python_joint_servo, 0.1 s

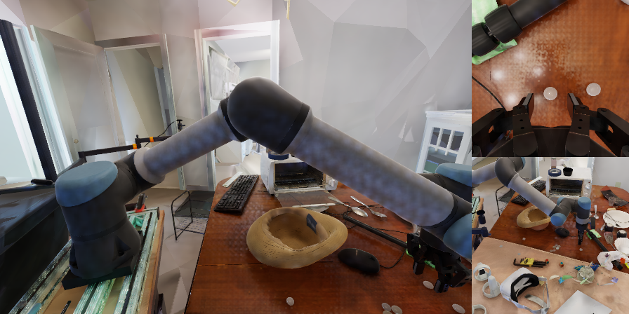R joints -205 -26 56 -120 -90 -15, 797 -227 32, -1 0 -100, -17 -98 0, 44. Camera 230 -480 492, 23 93 -27, 97 -26 -5
arm.servo_j([-3.581, -0.445, 0.982, -2.094, -1.570, -0.265])
arm.gripper.move(0.044)

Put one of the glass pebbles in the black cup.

arm.servo_j([-3.580, -0.439, 0.975, -2.100, -1.570, -0.264])
